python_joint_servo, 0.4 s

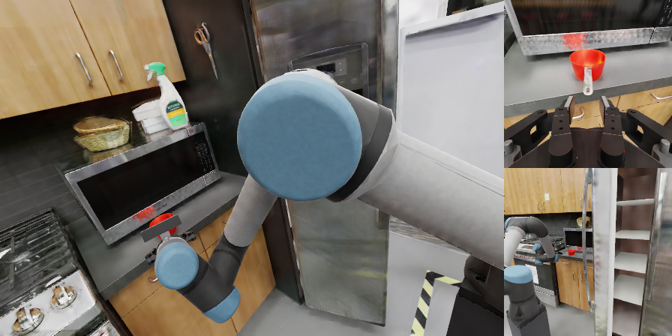R joints -143 -34 90 -204 -127 21, 642 459 63, 90 -9 -43, -9 -100 1, 34. Camera 25 504 483, 78 -49 -40, -60 -78 -20
arm.servo_j([-2.501, -0.591, 1.571, -3.553, -2.220, 0.361])
arm.gripper.move(0.034)

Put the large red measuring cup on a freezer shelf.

arm.servo_j([-2.502, -0.595, 1.571, -3.554, -2.219, 0.361])
